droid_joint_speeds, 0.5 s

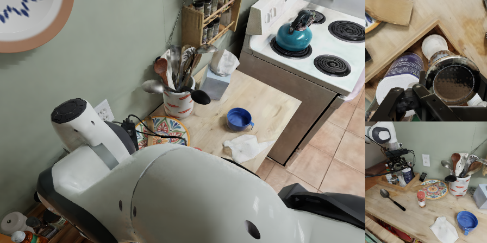R joints 0 -6 -1 -135 1 128 -59, 482 -11 187, -3 -1 -100, -82 57 2, 65. Camera 149 54 866, 39 -44 -81, -75 -66 0

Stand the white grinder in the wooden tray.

[0.00, 0.00, 0.00, -0.01, 0.02, 0.01, -0.02, 0.71]
